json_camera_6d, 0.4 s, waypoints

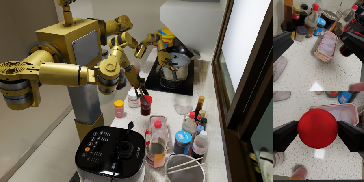R 62 52 1064, 47 76 44, -14 56 -82, 70. L 219 -75 1173, 12 86 -49, -89 -13 -45, 91. Camera 873, 0 -83 -56
{"right": {"position": [0.062, 0.052, 1.064], "rotation": [0.872, -0.325, -0.365, -0.136, 0.556, -0.820], "gripper": 0.070}, "left": {"position": [0.219, -0.075, 1.173], "rotation": [0.447, -0.488, -0.750, -0.886, -0.128, -0.446], "gripper": 0.091}}

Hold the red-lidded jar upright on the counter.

{"right": {"position": [0.062, 0.052, 1.064], "rotation": [0.872, -0.325, -0.365, -0.136, 0.556, -0.820], "gripper": 0.029}, "left": {"position": [0.104, 0.043, 1.143], "rotation": [0.130, -0.662, -0.739, -0.986, -0.007, -0.167], "gripper": 0.091}}
